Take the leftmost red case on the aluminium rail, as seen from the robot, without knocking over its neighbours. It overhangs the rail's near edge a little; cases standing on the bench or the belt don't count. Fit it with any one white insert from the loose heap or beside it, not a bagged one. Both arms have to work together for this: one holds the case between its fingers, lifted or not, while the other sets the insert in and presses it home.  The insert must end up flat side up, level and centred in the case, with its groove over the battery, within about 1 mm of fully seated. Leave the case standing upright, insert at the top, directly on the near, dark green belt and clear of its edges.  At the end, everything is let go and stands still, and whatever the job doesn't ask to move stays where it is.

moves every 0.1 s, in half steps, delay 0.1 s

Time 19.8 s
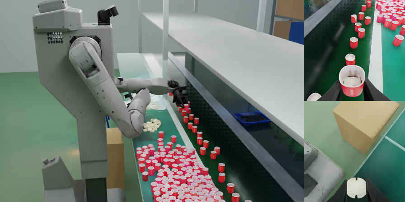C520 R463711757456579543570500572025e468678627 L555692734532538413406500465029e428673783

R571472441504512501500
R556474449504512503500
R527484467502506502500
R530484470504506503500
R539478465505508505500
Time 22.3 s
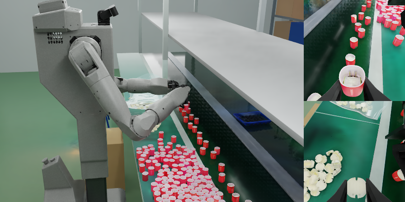C520 R530684728471564571592498540025e480670605 L555692734532538413406500465029e428673783

R569478481506510503500
R552480487504508501500
R552478487504508501500
R559478486506508503500
R565480485506510503500
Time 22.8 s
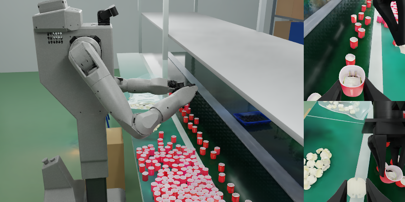C520 R542680724474561575594499534025e483667606 L555692734532538413406500465029e428673783

R552482487504508501500
R542488500504504501500
R535496511504504503500
R532500515
R526498514
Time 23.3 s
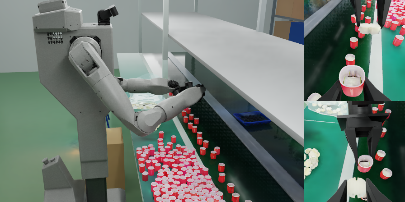C520 R554678723477558578596500528025e487665609 L555692734532538413406500465029e428673783

R517496508e503500519
R507498509e498504514
R496504514
R494510513
R496512512
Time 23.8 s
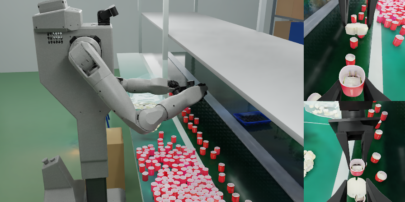C520 R557678726477558578596500528025e488665613 L555692734532538413406500465029e428673783

R494514513
R494512513
R497508508
R499504504
hold
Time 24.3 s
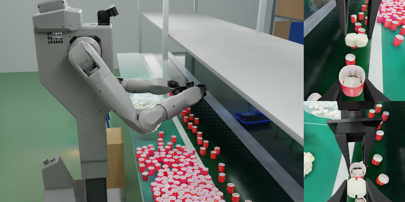C520 R556679728477558578596500528025e488665615 L555692734532538413406500465029e428673783

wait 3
R496506518504502503500
R493508535507502505500
R485512546507500505500
R483512548
R490514531
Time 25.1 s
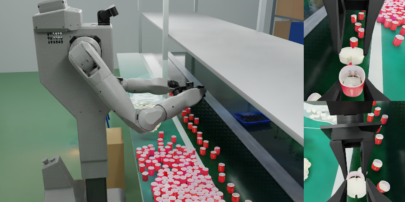C520 R555682734477555580596501527025e487666619 L555692734532538413406500465029e428673783

R496516514
R500518500
R501520496
R501516494
R503510492
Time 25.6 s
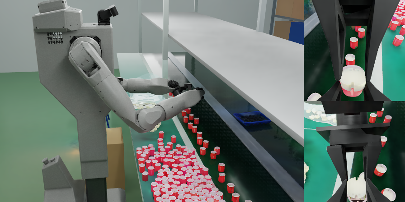C520 R554685737476554580596501528025e486667622 L555692734532538413406500465029e428673783

R504508486
R504508482
R504508484
R506508483492502499500
R507508479486502496500
